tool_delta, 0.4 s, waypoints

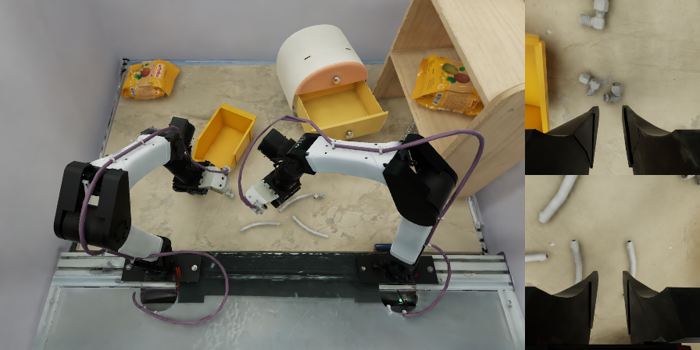R 36 836 380, -34 94 -7, -66 -19 72, 31. L -201 842 395, 33 95 -3, -23 5 -97, 32. Camera 879, -1 89 46, 100 1 0

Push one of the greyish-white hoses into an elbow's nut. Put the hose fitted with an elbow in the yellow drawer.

R506464504520505502499 L500500500500500500501
